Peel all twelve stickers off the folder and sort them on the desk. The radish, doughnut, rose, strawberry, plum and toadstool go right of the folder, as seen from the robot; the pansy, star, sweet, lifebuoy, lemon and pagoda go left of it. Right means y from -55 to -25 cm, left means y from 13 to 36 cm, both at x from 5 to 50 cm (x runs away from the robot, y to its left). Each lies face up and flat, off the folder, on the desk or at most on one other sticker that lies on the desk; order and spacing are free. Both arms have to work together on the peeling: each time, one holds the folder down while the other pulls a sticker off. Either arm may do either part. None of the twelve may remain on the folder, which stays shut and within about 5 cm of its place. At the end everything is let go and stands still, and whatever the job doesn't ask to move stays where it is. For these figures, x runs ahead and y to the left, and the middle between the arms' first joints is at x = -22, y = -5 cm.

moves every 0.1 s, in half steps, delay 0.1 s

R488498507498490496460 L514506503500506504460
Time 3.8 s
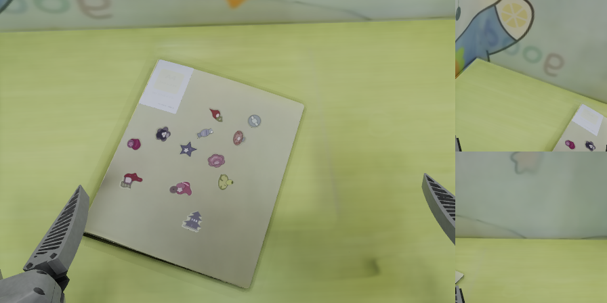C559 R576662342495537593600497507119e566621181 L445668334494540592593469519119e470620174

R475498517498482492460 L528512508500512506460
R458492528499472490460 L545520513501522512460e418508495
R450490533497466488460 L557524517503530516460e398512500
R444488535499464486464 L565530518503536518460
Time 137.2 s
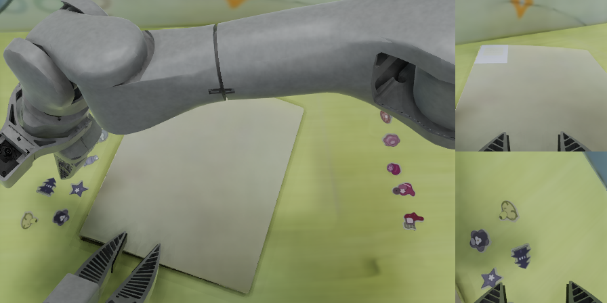C559 R443685365471593523425463554050e549601326 L472693331532544584593500464040e436624180

R515472511 L504458460
R506490506 L507472482
L506476494
L506474496506500498500
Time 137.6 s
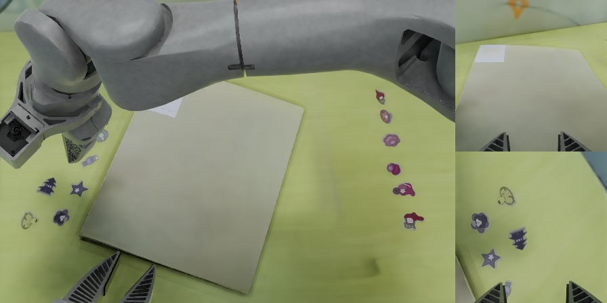C559 R445681366471593523425463554050e552598328 L472690325533545583593499464040e437616175

L506474496506500498500
L506476498
L506478502
L504480506
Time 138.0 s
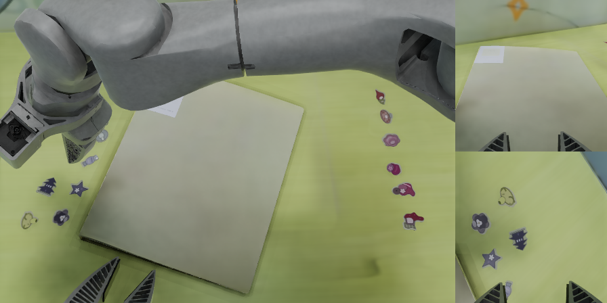C559 R445681366471593523425463554050e552598328 L472689323533545583593499464040e438613173

L504482508
L506482508
L506480508
L506482508
L504488506
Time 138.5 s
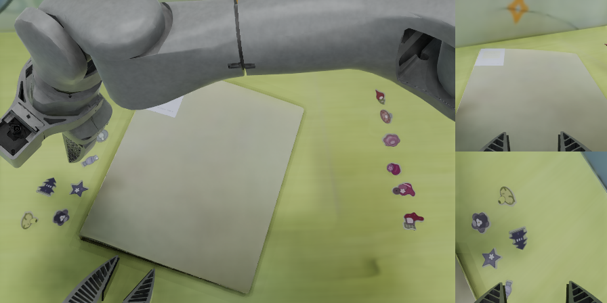C559 R445681366471593523425463555050e552598328 L472688323533544584593499464040e438613173

L504492504
L502494502
L502496502
hold
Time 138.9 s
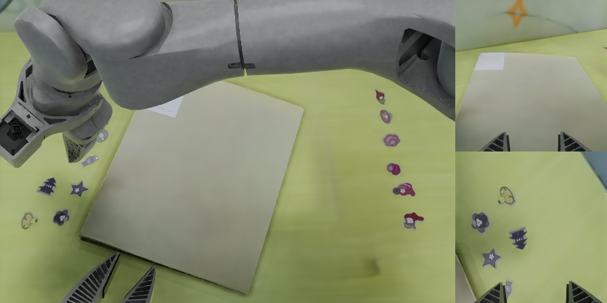C559 R445681366471593523425463555050e552598328 L472687323533543584593500464040e438613173

hold
hold
hold
hold
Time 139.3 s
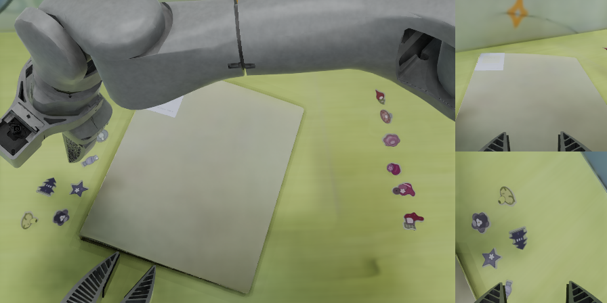C559 R445681366471593523425463555050e552598328 L472687323533543584593500464040e438613173

hold
hold
hold
hold
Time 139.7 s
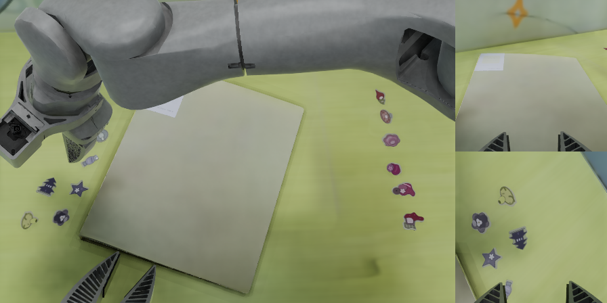C559 R445681366471593523425463555050e552598328 L472686323533543584593500464040e438613173

hold
hold
hold
hold
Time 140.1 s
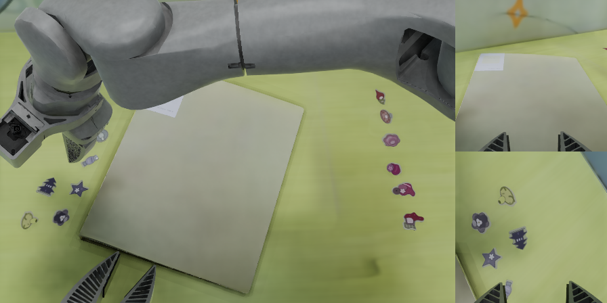C559 R445681366471593523425463555050e552598328 L472686323533543584593500464040e438613173

done
